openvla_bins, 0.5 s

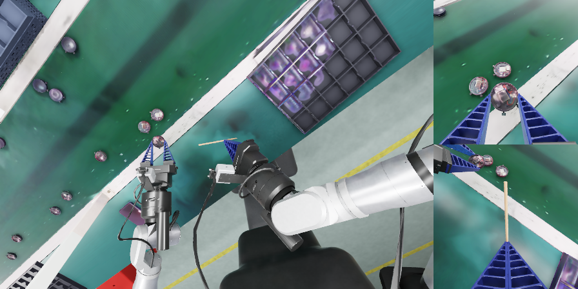R 28 -6 633, -56 -51 66, 18 -85 -50, 2. L -191 -3 705, -6 -96 26, 100 -7 -3, 41. Camera 706, 0 42 -91

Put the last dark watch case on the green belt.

144 118 155 116 192 163 0 95 129 137 127 140 101 55
